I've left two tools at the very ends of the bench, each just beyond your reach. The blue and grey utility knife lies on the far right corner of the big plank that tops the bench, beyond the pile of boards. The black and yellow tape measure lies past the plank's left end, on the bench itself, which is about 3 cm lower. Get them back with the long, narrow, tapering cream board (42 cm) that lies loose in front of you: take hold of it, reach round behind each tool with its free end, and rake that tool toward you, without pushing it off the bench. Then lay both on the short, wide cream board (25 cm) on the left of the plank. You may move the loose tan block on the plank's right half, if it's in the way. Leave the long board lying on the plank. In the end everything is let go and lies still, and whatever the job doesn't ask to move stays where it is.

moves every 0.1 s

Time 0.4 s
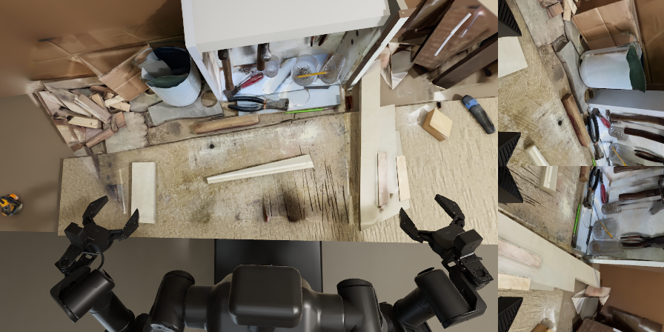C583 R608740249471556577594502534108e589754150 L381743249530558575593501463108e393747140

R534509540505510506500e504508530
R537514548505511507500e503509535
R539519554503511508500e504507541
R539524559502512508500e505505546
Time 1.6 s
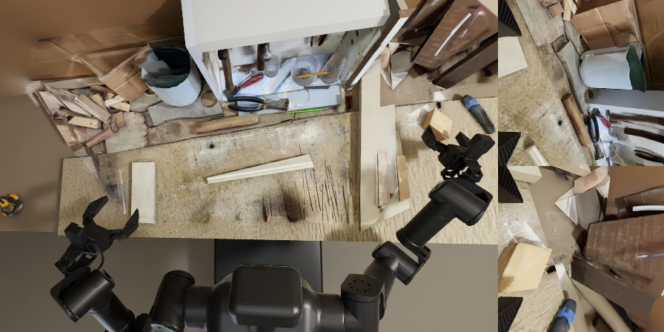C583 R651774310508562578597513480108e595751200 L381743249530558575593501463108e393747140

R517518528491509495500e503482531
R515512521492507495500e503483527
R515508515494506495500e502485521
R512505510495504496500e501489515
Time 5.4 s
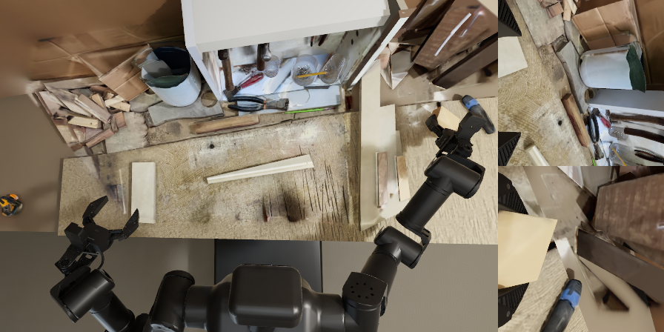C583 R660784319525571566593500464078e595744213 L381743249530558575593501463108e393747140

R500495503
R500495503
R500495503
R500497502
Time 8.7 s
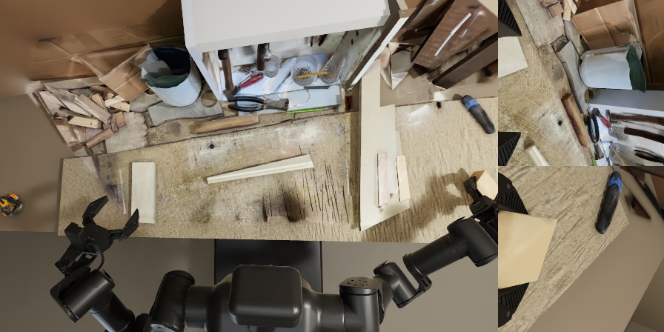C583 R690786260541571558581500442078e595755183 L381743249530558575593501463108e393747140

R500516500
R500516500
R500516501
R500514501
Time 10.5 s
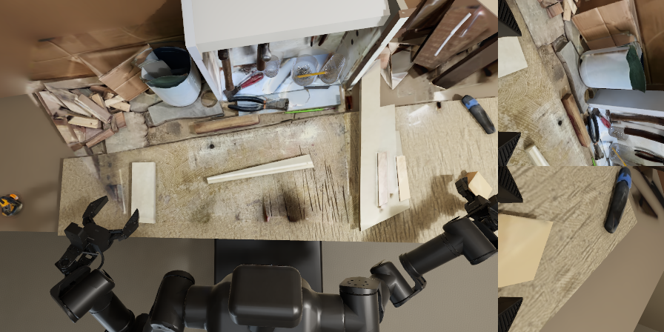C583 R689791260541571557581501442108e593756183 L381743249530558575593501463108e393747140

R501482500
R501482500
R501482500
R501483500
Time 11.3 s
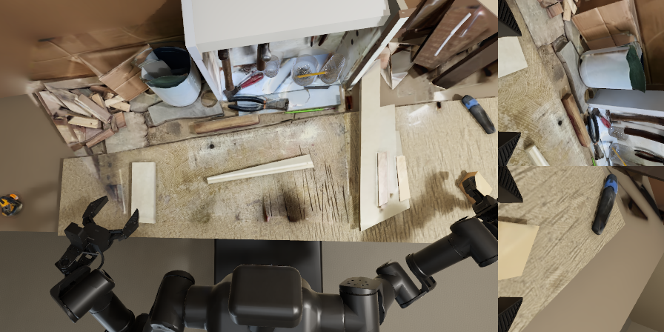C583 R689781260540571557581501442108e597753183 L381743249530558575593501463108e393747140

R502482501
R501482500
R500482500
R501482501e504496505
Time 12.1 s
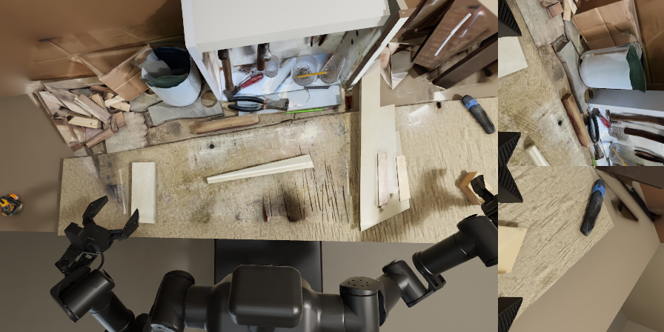C583 R689771260541571558581500442108e601750185 L381743249530558575593501463108e393747140

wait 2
R495498509501497499500e499501501
R477496533502487498500e498501503
R447495564503474497500e496503505
R415497586503462497500e494504507
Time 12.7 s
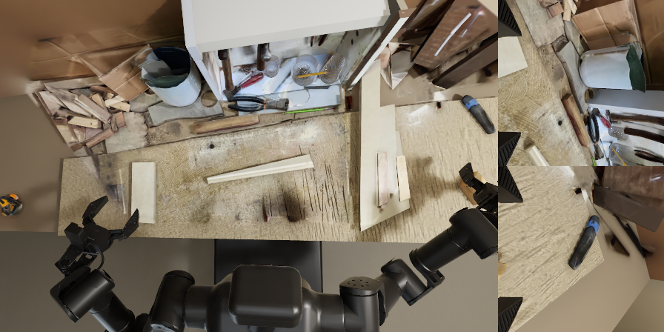C583 R676769278527568569594499465108e600751186 L381743249530558575593501463108e393747140

R380501593504453497500e492505509
R350506583503446498500e490506509
R402507544501466500500e493504506
R393509528500465500500e493504506
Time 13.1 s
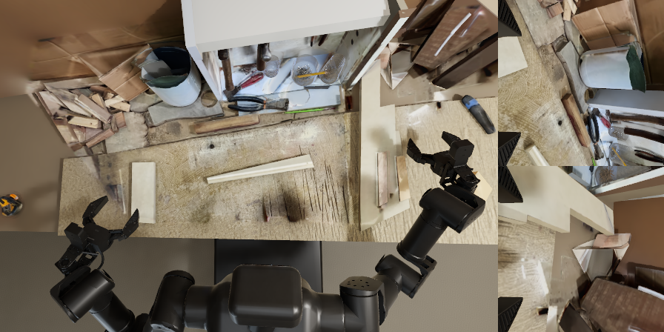C583 R629770305483565574597497524108e597753190 L381743249530558575593501463108e393747140

R354511518501451501500e491505506
R389512509500464501500e493504505
R400513491499467501500e493504504
R381512474499458501500e492504505
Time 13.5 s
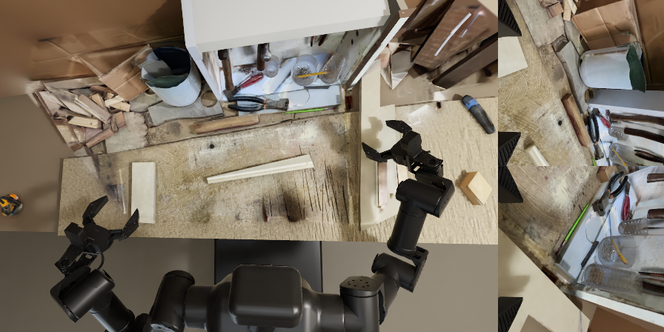C583 R581774307445564553568498573108e594754191 L381743249530558575593501463108e393747140

R373516460498454502500e490505505
R410512461498465501500e493504504
R448507473499479501500e496502503
R479502489500492501500e498501501
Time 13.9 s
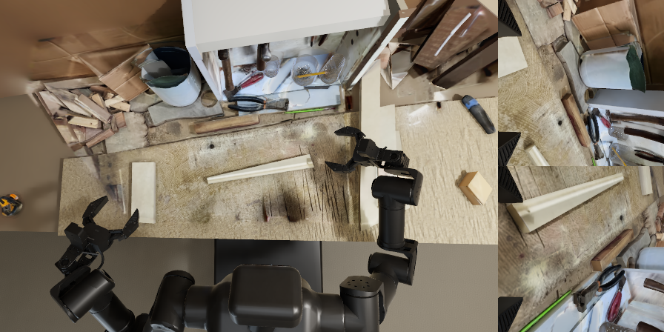C583 R549778294427564524532501595108e592755193 L381743249530558575593501463108e393747140

R495500497
hold
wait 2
R486504497499497501500e496502502
R454511490499489502500e487506508
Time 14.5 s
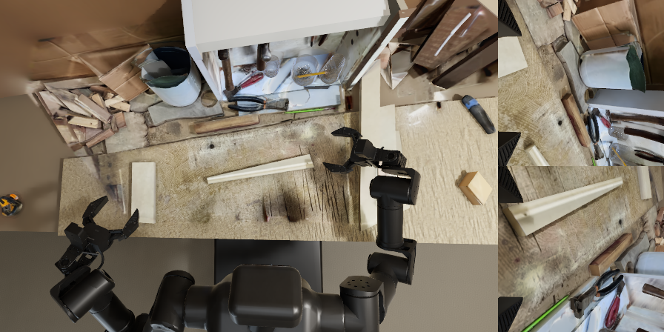C583 R544779293426563521528501596108e590756194 L381743249530558575593501463108e393747140

R415517480499479504500e475510515
R390517468500473505500e466512520
R386512460501471505500e463510520
R403506459502473504500e467507518
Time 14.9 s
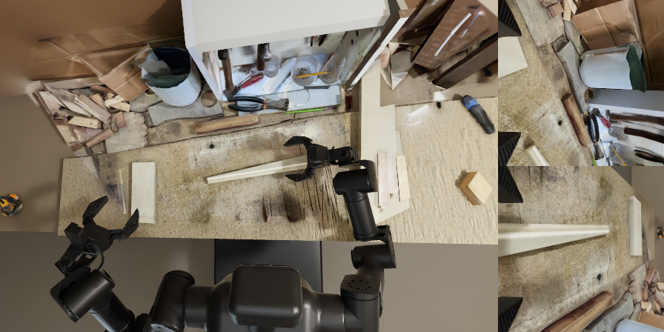C583 R509785283419559497497502600108e580760199 L381743249530558575593501463108e393747140

R437502471502482502500e478503513
R474500488501493501500e491501506
R495500498
hold
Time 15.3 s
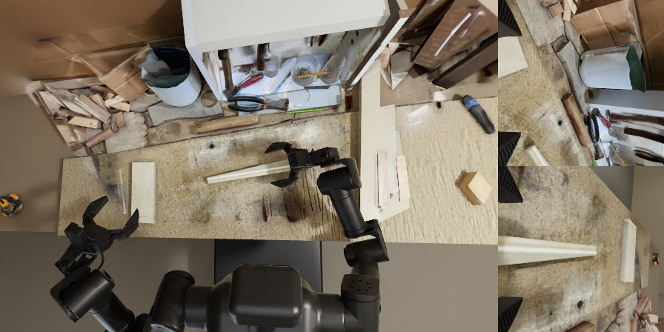C583 R493785275419557485482500598108e574761202 L381743249530558575593501463108e393747140

hold
hold
R500506501500500500472
R500512501500500500472
R500516500499500500476e510495502
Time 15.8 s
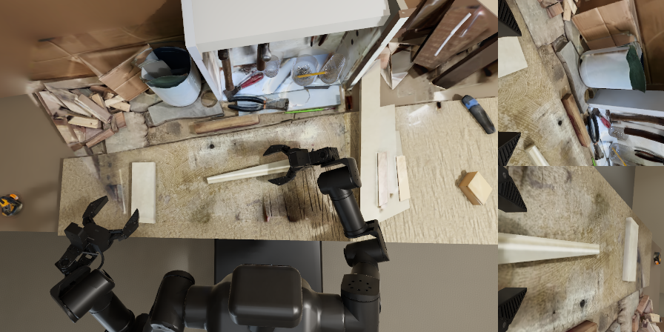C583 R493788276419557485482500598087e575761202 L381743249530558575593501463108e393747140

R500516498499499500488e512495503
R503517499
R501516500
R500513500
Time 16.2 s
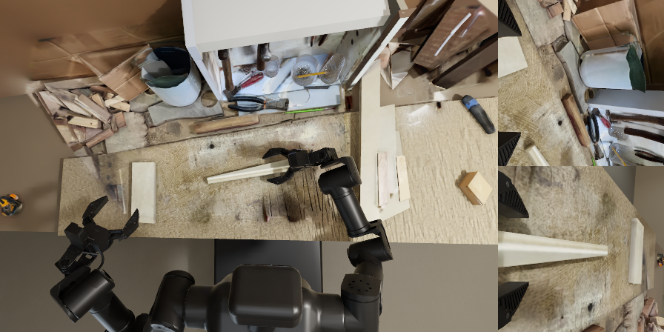C583 R493794276419557484481500598080e577760203 L381743249530558575593501463108e393747140

R500510500
R499509499e505497501
R499506499500500499460e506497501
R502503499500500499460
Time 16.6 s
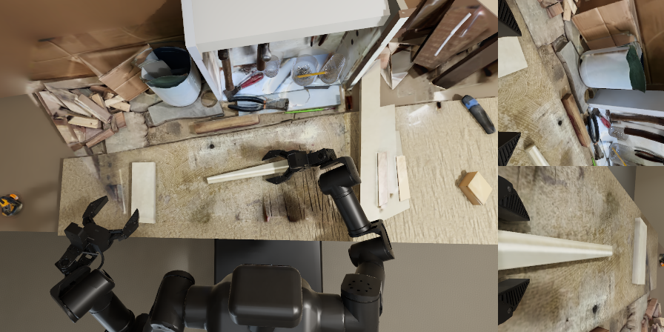C583 R493797276419557484481501598074e578759203 L381743249530558575593501463108e393747140

R501500501500500499460
R501502500500500499460
R501503499500500499460
R501503499500500499460
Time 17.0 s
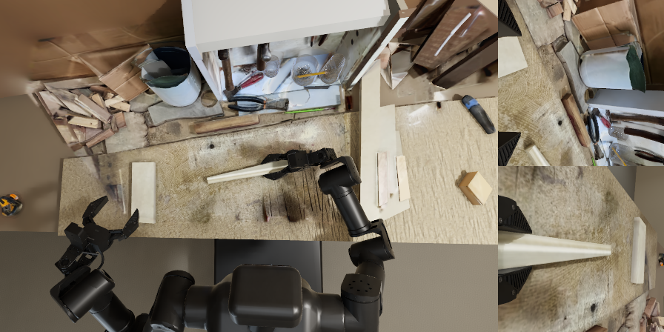C583 R493796276419557485481500598042e578759203 L381743249530558575593501463108e393747140

R501503499500500499460
R501503499500500499460
R501497499
R501490499
R501485500
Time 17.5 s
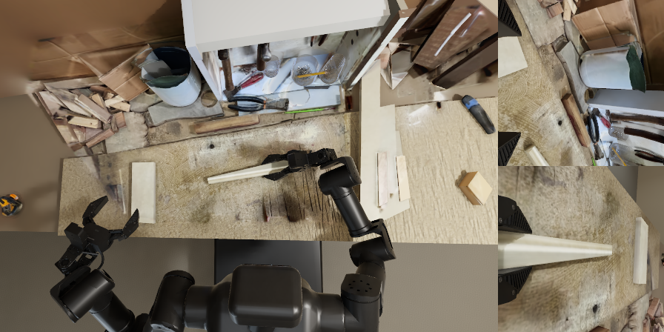C583 R493795275420559484482501598042e579759203 L381743249530558575593501463108e393747140

R499481501
R499479502
R498478502
R498478503e509493507
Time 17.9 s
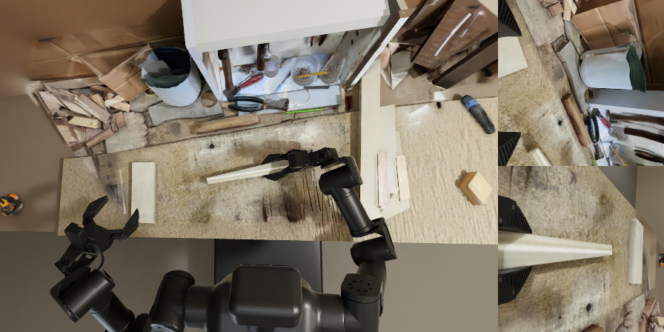C583 R493790275420558484482501598042e580758204 L381743249530558575593501463108e393747140

R498478502e510492508
R500485502
R498491501
R498494501
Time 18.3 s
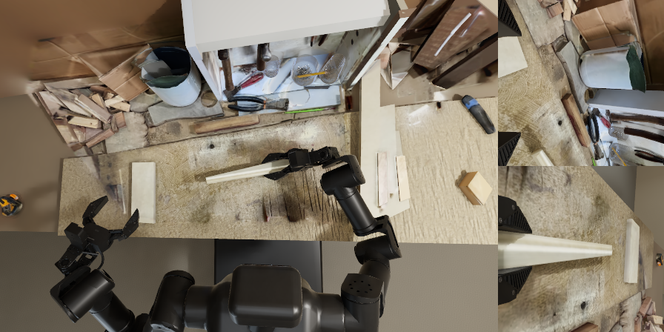C583 R493786275420559485482501598042e582756205 L381743249530558575593501463108e393747140

R498494502
R499495502
R499497501
R499498500
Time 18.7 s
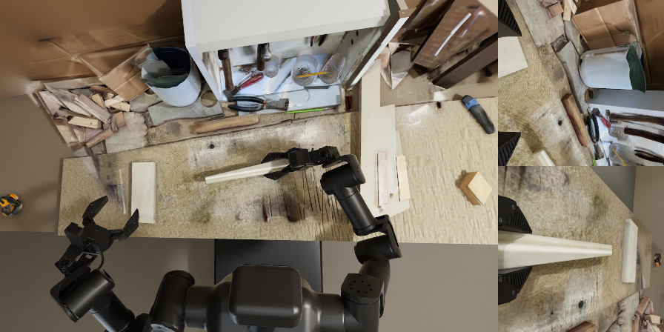C583 R493785276420558485481500598042e582756206 L381743249530558575593501463108e393747140

hold
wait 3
R500500501e500500500
R499499502501501501490e501500499
R497498504503502502490e503500497
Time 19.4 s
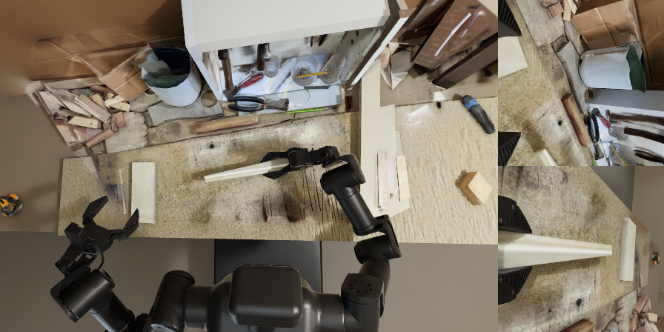C583 R492784277419557486483499598042e582756205 L381743249530558575593501463108e393747140

R496498505505503503490e505500495
R495499506506504503490e507499494
R494497506507504504490e509499493
R493494506507505506490e510498492
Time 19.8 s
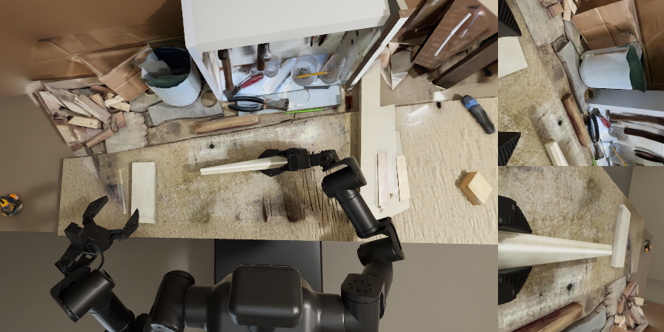C583 R490781281415553498490488599042e585756203 L381743249530558575593501463108e393747140

R493491507508506507490e511498491
R493488507509507508490e512498490
R492484508509508509490e512497489
R493480507508509510490e513496489
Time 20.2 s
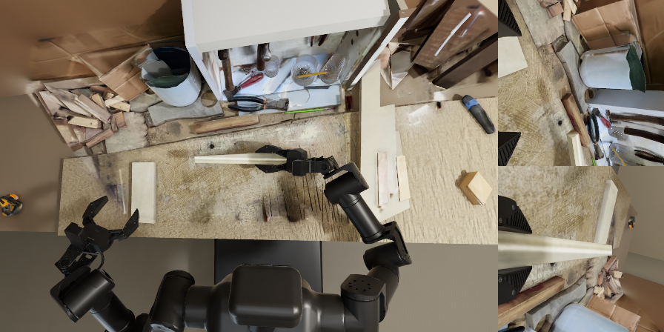C583 R486774286410540515504474596042e589755199 L381743249530558575593501463108e393747140

R495476506508509512490e514495489
R498472506508510513490e515495488
R501470506507512514490e515494487
R504466505506513515490e515493487
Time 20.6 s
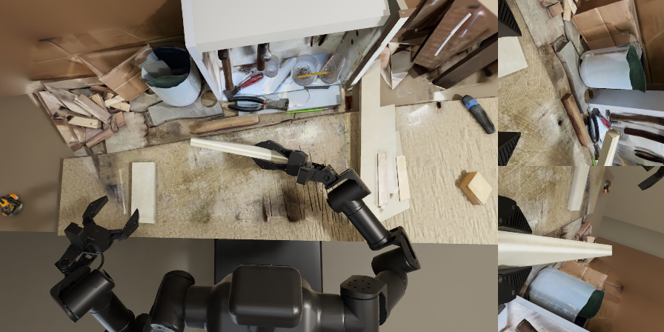C583 R486760290408518534527466590042e595753195 L381743249530558575593501463108e393747140

R509465504504513516490e515493487
R515464505503514517490e515492487
R521465506501515518490e515491487
R527468505499516518490e515490487
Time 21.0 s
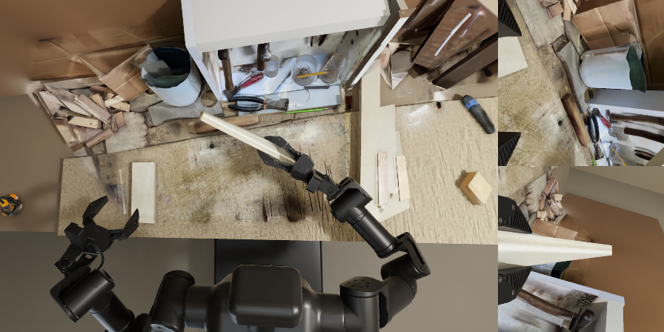C583 R493744294417493555555473579042e600750190 L381743249530558575593501463108e393747140

R532471505498517518490e515489488
R537475506497517518490e514489488
R541481506495517517490e513489489
R546487506493518517490e513488489
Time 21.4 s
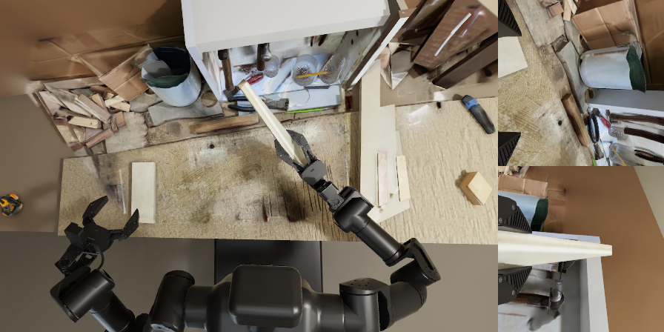C583 R510733298439476576579495562042e606746186 L381743249530558575593501463108e393747140

R548493504492517517490e513488490
R549499503491517516490e512488491
R549505502490517514490e511488492
R548510500489516513490e511488492
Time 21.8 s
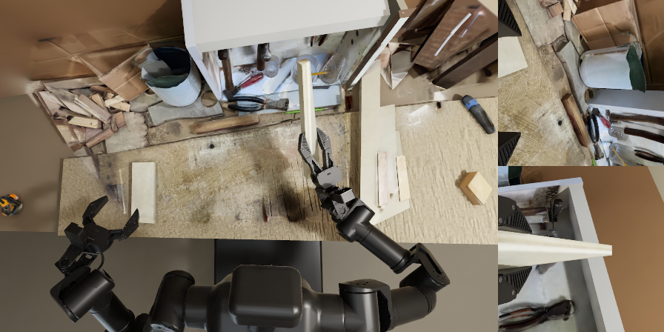C583 R532732300467476591590522538042e610741182 L381743249530558575593501463108e393747140

R547514498489516513490e510489493
R544517496489515511490e509489495
R539519494490513510490e508490495
R535519493490512508490e507491496
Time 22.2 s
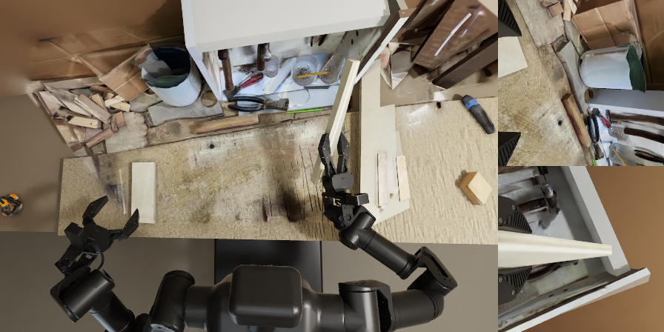C583 R550739299492487599590541513042e613737180 L381743249530558575593501463108e393747140

R530519492491510507490e506492496
R525516492493508506490e505493497
R520514493494507504490e504495498
R513510494495505503490e503496499
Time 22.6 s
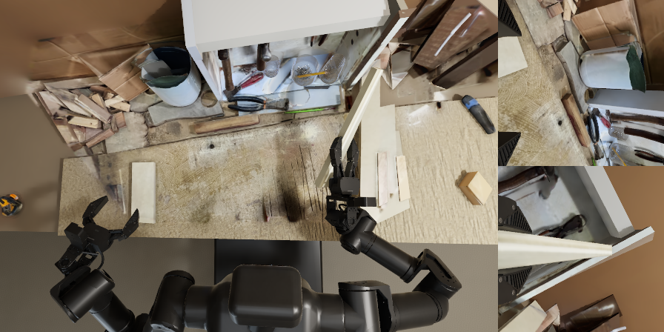C583 R560745297505498600587549497042e615735179 L381743249530558575593501463108e393747140

R507506496497502502490e502497499
R502502498e501498499
hold
hold
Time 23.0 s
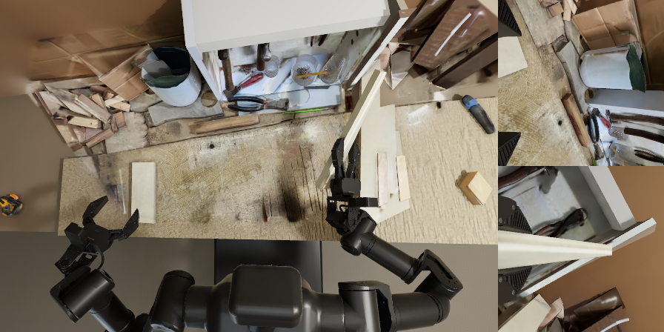C583 R562746296506500600586551495042e615734179 L381743249530558575593501463108e393747140

hold
hold
R504499503501501499490e499501501
R518499514500505498490e498502503
R539498529499511498490e497504507
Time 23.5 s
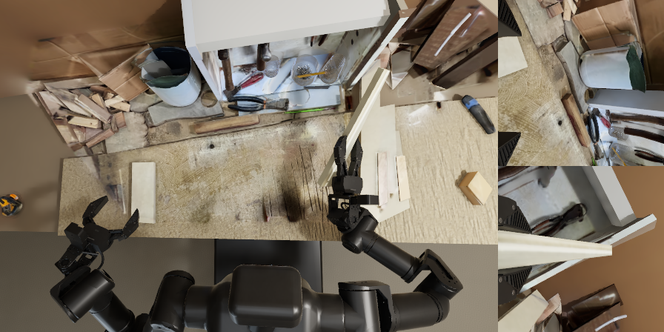C583 R566747299510501599587549491042e615735180 L381743249530558575593501463108e393747140

R562492541499516498490e496504512
R583486547499521499490e496504515
R603479548499525502490e495503519
R619473542498528507490e495503521
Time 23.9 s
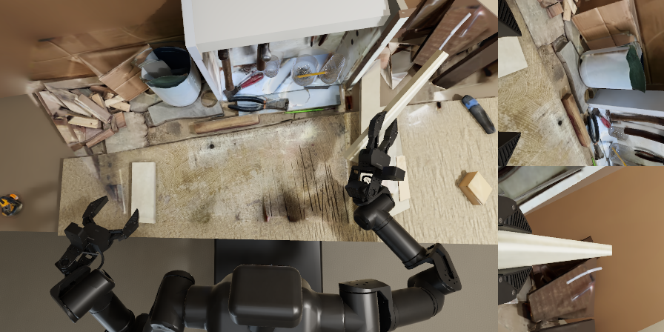C583 R601744316539506592579549463042e613736185 L381743249530558575593501463108e393747140

R631470531498530513490e495502523
R635471516499531520490e494501525
R631477501500530526490e494499526
R619486489502526532490e494498525
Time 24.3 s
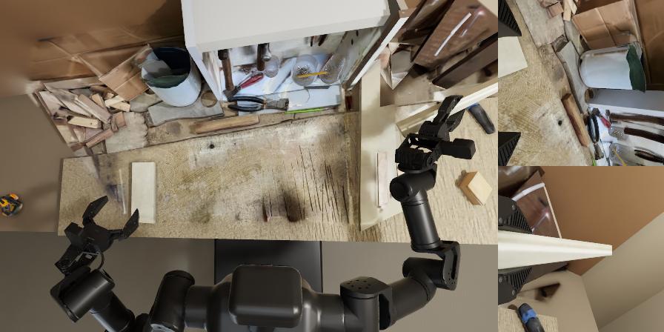C583 R653737321567527569540565435042e611736195 L381743249530558575593501463108e393747140

R602497481505522537490e494496524
R579507478507517540490e495496522
R555514482510511542490e495495521
R533514488513506542490e495495519
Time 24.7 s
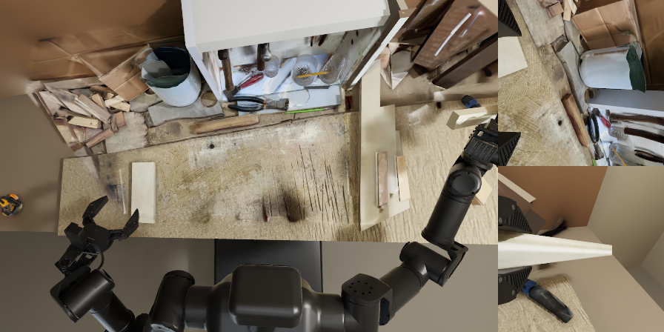C583 R681742313555557560485578440042e610734203 L381743249530558575593501463108e393747140

R516512494516502539490e495495518
R503507501517500535490e495496516
R495503505516498531490e496495514
R491497507515497525490e497495512
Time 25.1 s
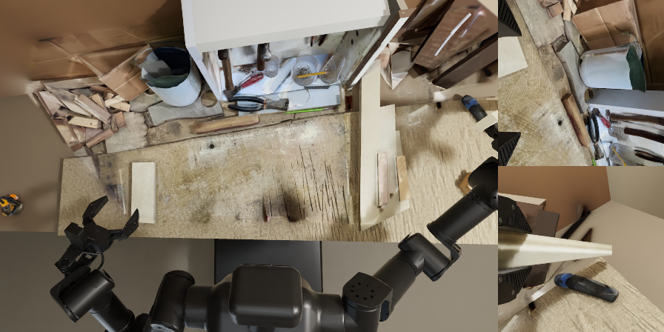C583 R681745313526562574449574456042e608733208 L381743249530558575593501463108e393747140

R492495506512498518490e497497508
R494496505508498511490e498498505
R497498503503499504490e499499503
R499499502
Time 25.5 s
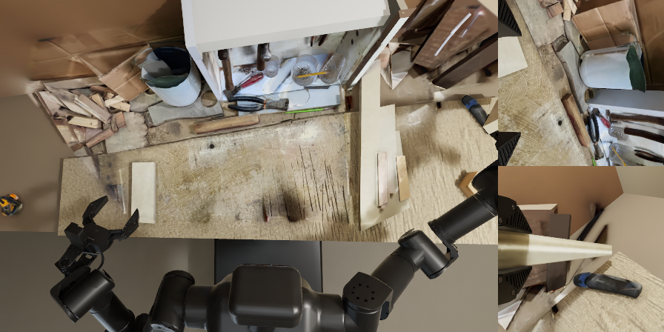C583 R680744314517557580441571462042e607732210 L381743249530558575593501463108e393747140

R498500502
R498499502
R498500501
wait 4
R499506501
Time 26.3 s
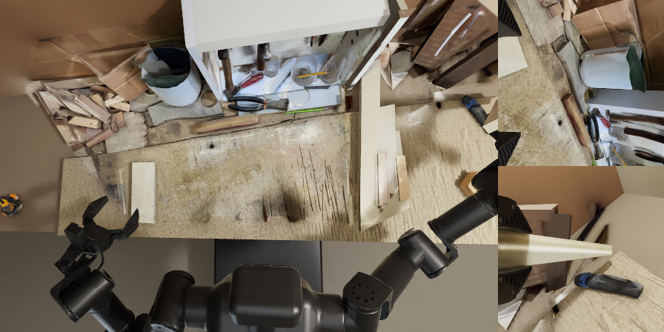C583 R680744315517557580441571462042e607732210 L381743249530558575593501463108e393747140

R499512501
R499516501
R499517500
R499517500
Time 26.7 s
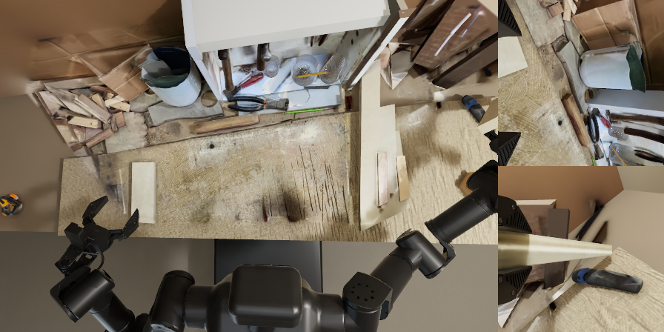C583 R679750315517557580441571462042e606734210 L381743249530558575593501463108e393747140

R499517500500499501490
R500512500
R501511499
R502511499
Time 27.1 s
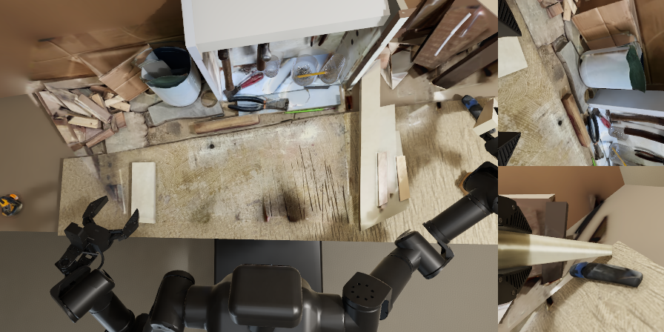C583 R679754315516557581441571461042e606735209 L381743249530558575593501463108e393747140

R496510496
R490506493
R489504491
R489504491
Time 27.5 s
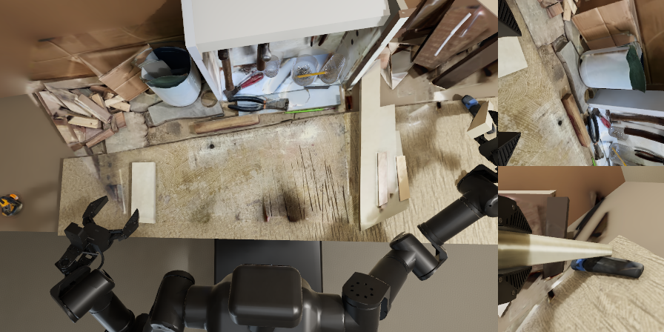C583 R675756313515557581441571462042e603739207 L381743249530558575593501463108e393747140

R489505491
R492505493
R492505493
R490504491
